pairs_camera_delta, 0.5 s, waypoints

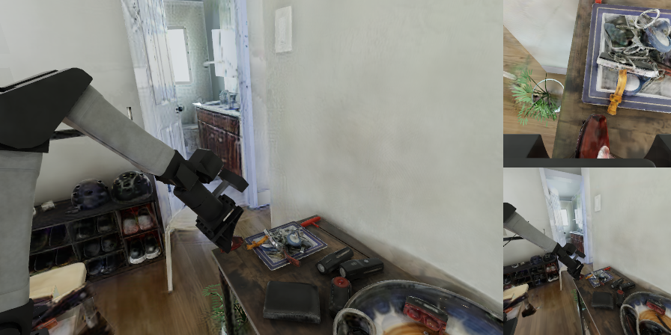R -72 193 663, 52 65 55, 55 24 -80, 35. Camera 438, -6 -94 -33

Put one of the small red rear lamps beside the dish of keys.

position x=+0 y=+16 z=+8 rotation rx=-1.1 ry=-1.2 rz=+0.6 grip=-35
